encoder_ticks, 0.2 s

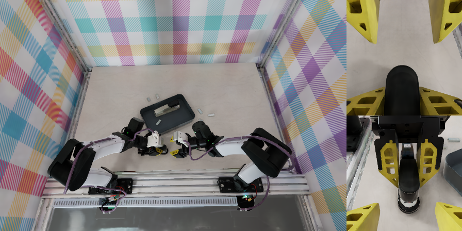R joints 46 87 24 30 -39 -21, 168 13 72, 2 90 -43, 100 -2 0, 54. L joints -30 78 26 -5 43 48, 173 71 47, -2 -78 -62, -100 3 1, 27. Camera -164 2 951, 50 0 -87, -1 -100 -1
2567,3042,2320,2393,1609,1806,54,1702,2940,2341,1986,2542,2596,27

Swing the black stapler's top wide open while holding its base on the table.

2567,3042,2320,2393,1609,1806,55,1701,2935,2337,1984,2539,2592,20
